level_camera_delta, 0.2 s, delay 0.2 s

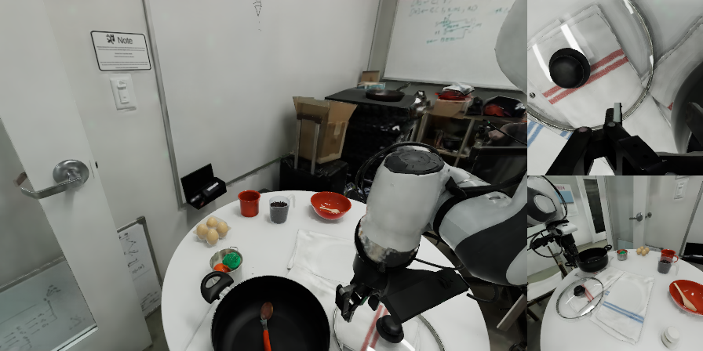R 198 474 334, -1 100 6, -93 1 -38, 63. Camera 617, 0 45 89, 100 -1 0

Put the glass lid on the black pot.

R556487517495487500508
